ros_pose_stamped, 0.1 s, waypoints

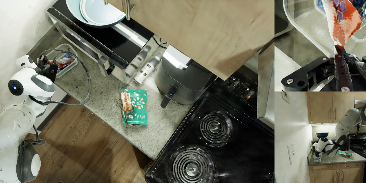R 788 137 99, 63 -1 -78, -75 28 -60, 1. Camera 336 -369 1373, 25 1 -97, 7 -100 0
pose: {position: {x: 0.7881, y: 0.1367, z: 0.0985}, orientation: {x: -0.566, y: 0.755, z: -0.203, w: 0.263}}
gripper: {position: 0.0008}

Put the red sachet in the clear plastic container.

pose: {position: {x: 0.7916, y: 0.1409, z: 0.0893}, orientation: {x: -0.560, y: 0.754, z: -0.204, w: 0.277}}
gripper: {position: 0.0004}
